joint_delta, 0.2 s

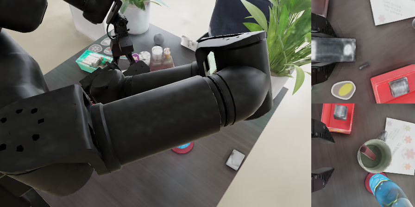R joints -100 -30 130 -153 -154 -48 -70, 231 -77 125, 17 -1 -99, -13 -99 -1, 56. L joints 86 140 51 -82 25 0 -52, 433 180 21, -13 -22 -97, -87 49 0, 53. Camera -5 -427 790, 44 42 -79, 70 -72 0

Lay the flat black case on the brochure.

R449424569466533554524501 L465485500467509515484459
